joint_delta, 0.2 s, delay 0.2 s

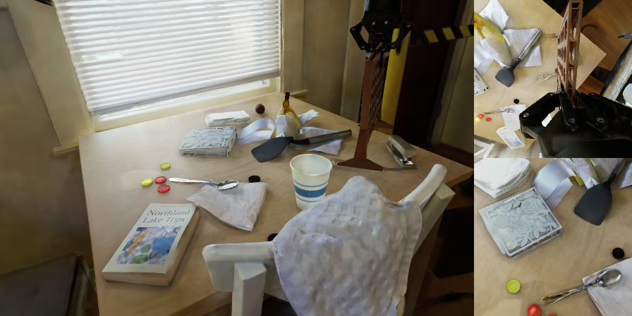R joints -3 -9 0 -135 0 123 -106, 467 -23 269, -4 0 -100, -97 -26 4, 15. Camera 171 734 439, 64 -60 -48, -71 -70 -8

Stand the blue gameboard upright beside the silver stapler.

R496453474416492561381485
